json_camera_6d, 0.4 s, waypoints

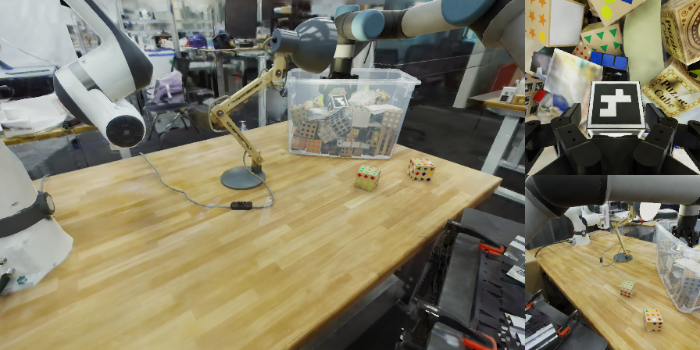R 278 -275 959, 2 87 49, 98 -10 14, 74. Camera 431, -2 -87 -49
{"arm": {"position": [0.278, -0.275, 0.959], "rotation": [-0.176, -0.483, 0.858, 0.984, -0.104, 0.143], "gripper": 0.074}}

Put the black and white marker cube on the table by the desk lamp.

{"arm": {"position": [0.280, -0.270, 0.961], "rotation": [-0.176, -0.477, 0.861, 0.984, -0.103, 0.144], "gripper": 0.033}}
